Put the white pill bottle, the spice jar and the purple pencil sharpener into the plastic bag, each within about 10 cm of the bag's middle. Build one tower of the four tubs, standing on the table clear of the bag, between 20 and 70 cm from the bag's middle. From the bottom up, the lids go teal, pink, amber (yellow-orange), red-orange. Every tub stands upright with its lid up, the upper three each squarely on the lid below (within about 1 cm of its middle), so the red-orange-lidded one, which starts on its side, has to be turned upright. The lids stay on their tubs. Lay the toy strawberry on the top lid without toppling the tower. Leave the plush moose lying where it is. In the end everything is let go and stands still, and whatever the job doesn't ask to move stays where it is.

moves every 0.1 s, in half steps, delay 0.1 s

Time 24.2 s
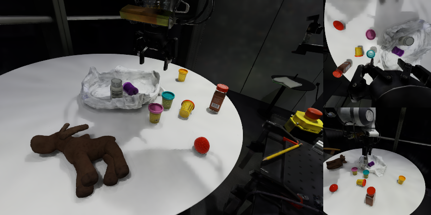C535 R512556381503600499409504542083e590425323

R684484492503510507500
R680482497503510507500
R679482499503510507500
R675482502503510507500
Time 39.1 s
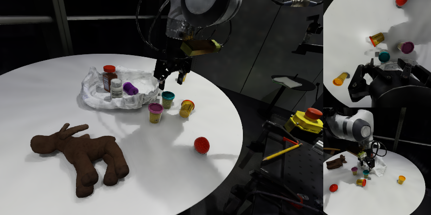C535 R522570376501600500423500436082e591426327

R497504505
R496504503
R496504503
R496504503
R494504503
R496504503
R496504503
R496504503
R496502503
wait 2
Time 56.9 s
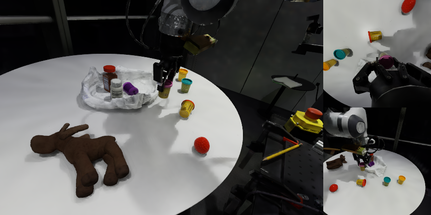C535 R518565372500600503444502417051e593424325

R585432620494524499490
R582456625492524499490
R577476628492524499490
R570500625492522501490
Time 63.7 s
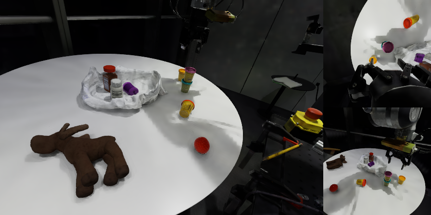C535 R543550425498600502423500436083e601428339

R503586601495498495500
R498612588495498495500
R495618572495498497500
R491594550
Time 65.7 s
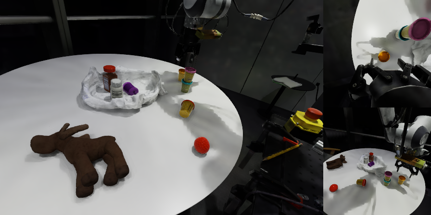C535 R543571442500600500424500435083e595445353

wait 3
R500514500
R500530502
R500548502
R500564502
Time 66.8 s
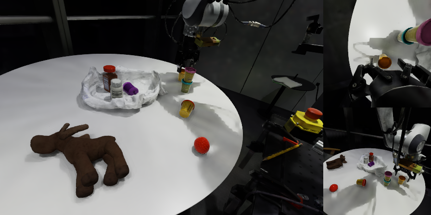C535 R545580440502600498424500436083e594449355

R489516518
R491510516
R491510516
R492510514
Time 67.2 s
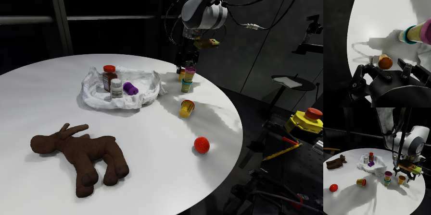C535 R544581441501600498424500436083e594450356

R494510511502500502460
R495510507500500502460
R497506505500500502460
R499502504500500500460
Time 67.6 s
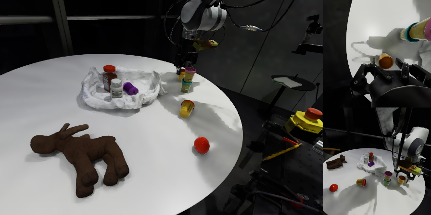C535 R543582442501600500423500436062e593451356

R500498502500500500460
R500496500500500500460
R502498498498500500460
R502498498498500500460
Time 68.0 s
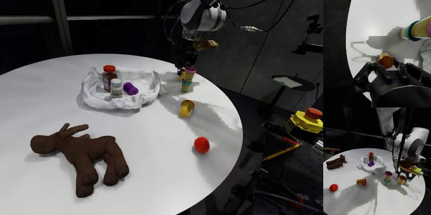C535 R543583442500600500423500436051e593452357

R501498496498500500460
R499498496
R499498496
R499498496
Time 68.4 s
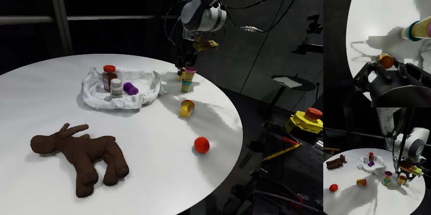C535 R543583442500600500423500436051e594452357

hold
R502480498
R502460498
R502420491
R503384485
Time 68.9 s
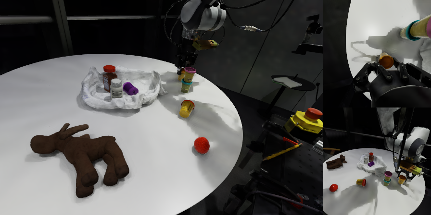C535 R543580443500600500423500436051e594450356

R506346466
R508322446
R513318414
R518324389
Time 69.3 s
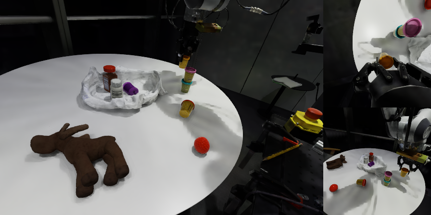C535 R541558442498600500424499435051e598439350

R521360364
R525394351499504496490
R528454356501506494490
R531502370501506494490
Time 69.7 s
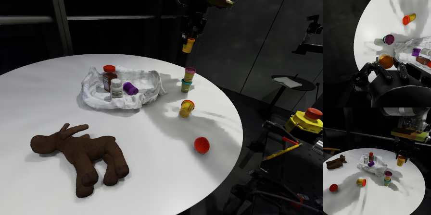C535 R540539426498600498425497434051e603426338

R533546402503506493490
R530572433505506495490
R528572462507506497490
R522562478507504497490
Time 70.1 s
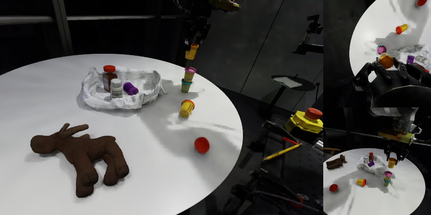C535 R542547413499600496424497435051e604422333

R515538491508504499490
R509520496508504499490
R506508501508504499490
R506502501506504497490
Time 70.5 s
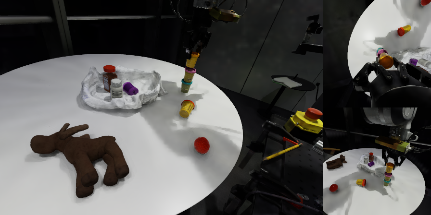C535 R544551412499600497424497435051e604422333

R506502501506504497490
R506502501506504497490
R506502499506504499490
R504502497
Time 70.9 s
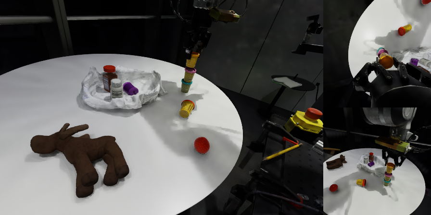C535 R544552413500600498424499435051e604422333

R503500495
R504496497
R504494499
R504492499
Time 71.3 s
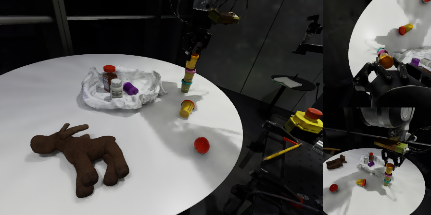C535 R544553412500600500423500436051e604422333

R504494499
R504496499
hold
hold
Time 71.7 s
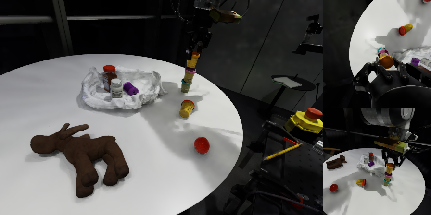C535 R544552412500600500423500436051e604422332

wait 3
R500510500
R502518498
R502518500
R500516502
R497512505
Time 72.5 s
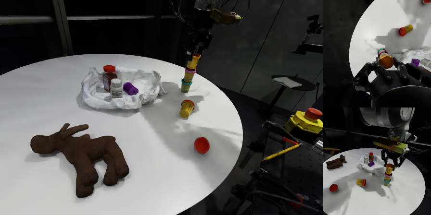C535 R545553411500600500423500436051e604421332

R495510505
R495510507
R495510505
R497508505
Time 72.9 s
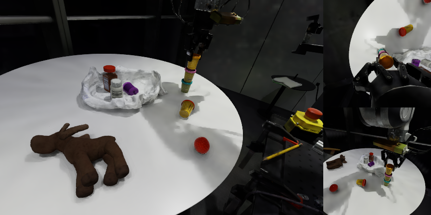C535 R545553411500600500423500436051e604422333

R497506505
R497502505
R497498505
R497498505500498500532
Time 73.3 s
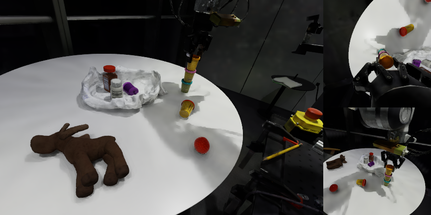C535 R545554411500600500423500436051e604422333

R497498505500498500532
R498498502500498500532
R500500500498500498525
R502502498498500498517
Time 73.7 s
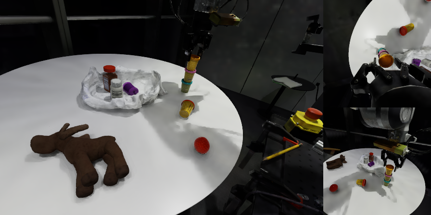C535 R544554412500600500423500436074e604422333

R502502498498500498509
R503502495
R503500495
R503498495
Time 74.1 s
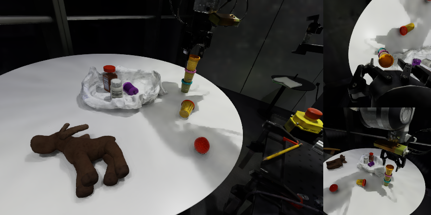C535 R544554412500600500423500436083e603422333

R502498498
hold
hold
hold
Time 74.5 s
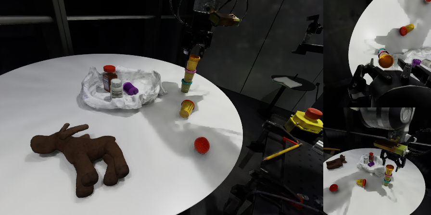C535 R545554412500600499423500436083e603422333

hold
R500482498
R500464498
R499432486500502500500
R499402474500504502500
R499402449493524503500
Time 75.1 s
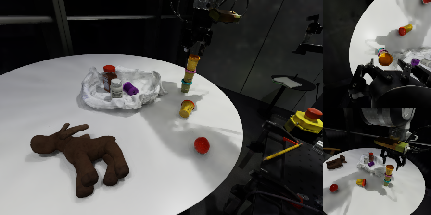C535 R544549412501600499423500436083e605421331

R499414431487542505500
R498448413481558506500
R499478405477566506500
R500508400474570505500
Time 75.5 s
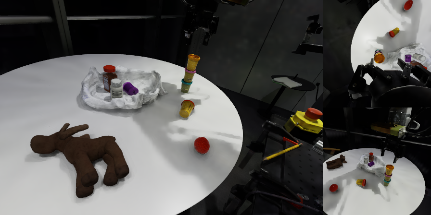C535 R543538404498600491412494453083e608417326

R500524400474572503500
R500542400473572499500
R500552400473572497500
R500566402471572495500
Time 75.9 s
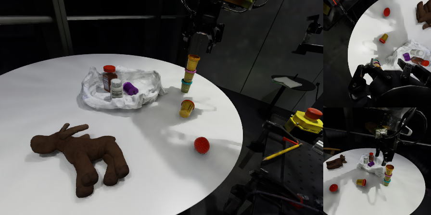C535 R542544391493597479402490486083e608416325

R497578407470572493500
R495592418472570491500
R493600428472570489500
R491608441478558490500
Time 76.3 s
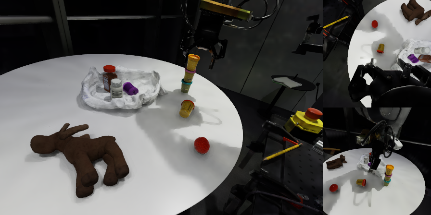C535 R542553379489594467401494515083e607417326

R491612451484546491500
R491596465493532493500
R492578477497522494500
R492546487502514498500
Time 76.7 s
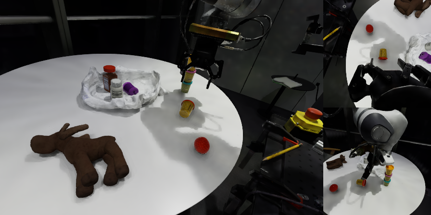C535 R541567372486591460405500533083e601422331

R493522495504512499500
R492508499504510499500
R492502501504510499500
R492502499504510499500
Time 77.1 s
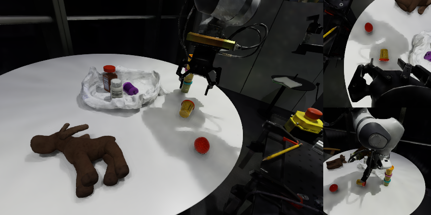C535 R541571371487591460406501534083e599424333

R492502499504510499500
R496502499502508500500
R499502496
R503502495
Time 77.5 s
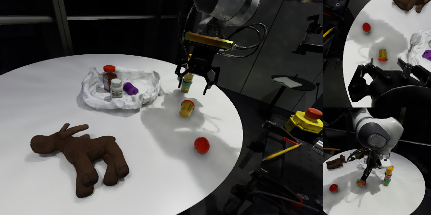C535 R540571371485591462407501537083e599424333

R506502497
R506500497
hold
hold
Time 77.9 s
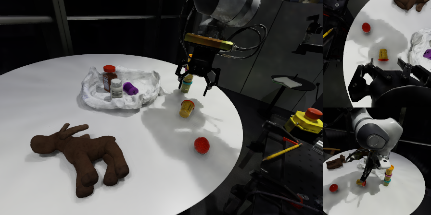C535 R540572371485591462408501538083e599424333

R500496500
R500496500
R500496500
R500496500
R500496500
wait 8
R499512494
R496524491
R490548481
